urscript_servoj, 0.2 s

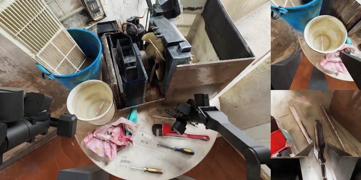R joints 9 109 63 -23 -22 -46, 384 -183 19, 26 41 -87, 86 -52 1, 27. L joints -3 67 84 -74 2 2, 264 287 294, 55 -5 -84, -9 -100 0, 85. Camera 158 24 728, 45 4 -89, 9 -100 0
servoj([0.1499, 1.9106, 1.0948, -0.3995, -0.3811, -0.8100]) # right
rq_move(175) # right
servoj([-0.0485, 1.1667, 1.4644, -1.2892, 0.0288, 0.0383]) # left
rq_move(3) # left

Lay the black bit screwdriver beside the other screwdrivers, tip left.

servoj([0.1439, 1.9226, 1.1083, -0.4232, -0.3983, -0.8093]) # right
rq_move(198) # right
rq_move(0) # left
